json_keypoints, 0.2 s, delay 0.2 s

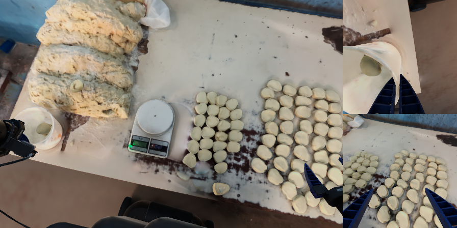R 341 -408 212, 76 32 -57, 39 -92 0, 102. L 195 550 104, -1 -1 -100, -98 18 1, 6. Camera 191 19 892, 28 7 -96, 24 -97 0
{"right": {"points": [250.1, -446.2, 280.5, 317.6, -351.9, 212.0, 364.8, -464.7, 212.4]}, "left": {"points": [196.5, 550.9, 224.1, 182.4, 552.5, 104.2, 207.9, 548.0, 104.0]}}

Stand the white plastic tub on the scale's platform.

{"left": {"points": [197.3, 552.3, 279.3, 187.8, 553.7, 159.3, 207.5, 550.2, 159.3]}}
